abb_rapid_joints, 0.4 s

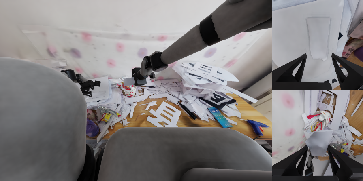R joints -118 13 -117 -95 -119 -4 3, 482 69 261, 48 44 -76, -77 -21 -61, 59. L joints -56 64 -65 -72 2 4 -57, 509 437 110, 12 -4 -99, -98 -16 -11, 76. Torso joints 600. Base. Camera 62 58 588, 70 0 -71, 0 -100 1
T_ROB_R: MoveAbsJ [-117.9,13.4,-116.9,-94.6,-119.2,-3.9,2.6], vmax, fine, tool0;
T_ROB_R: g_MoveTo 58.6;
T_ROB_L: MoveAbsJ [-56.3,63.5,-64.5,-71.7,1.7,3.7,-56.8], vmax, fine, tool0;
T_ROB_L: g_MoveTo 75.8;
Set_torso [600.0];
Set_base [0.0,0.0,0.0];

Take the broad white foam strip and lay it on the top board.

T_ROB_R: g_MoveTo 47.6;
T_ROB_L: MoveAbsJ [-59.4,66.6,-67.7,-77.6,-5.5,-5.6,-56.8], vmax, fine, tool0;
T_ROB_L: g_MoveTo 77.2;
